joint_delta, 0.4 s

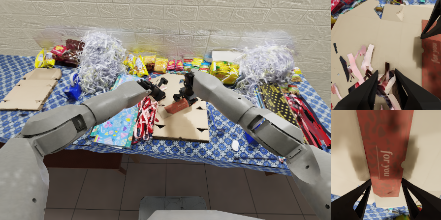R joints -52 -19 62 57 37 -4 80, 703 -86 36, 2 1 -100, 88 48 2, 72. L joints 60 32 -85 -64 57 29 17, 749 77 38, 40 -47 -79, -76 -64 -1, 40. Torso joints -300. Base. Head 0 56. Camera 162 60 732, 56 0 -83, 0 -100 0

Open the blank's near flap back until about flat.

R500500500500500500501494 L492504493502501511499501
